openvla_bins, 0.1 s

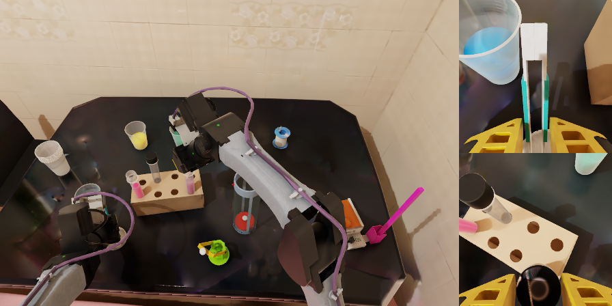R -108 18 755, -42 24 87, 78 -39 49, 30. L -337 183 788, -15 -16 97, 98 -17 13, 16. Camera 788, 0 -64 -77

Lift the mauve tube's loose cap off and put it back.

130 126 121 135 121 127 0 128 125 125 132 127 128 38
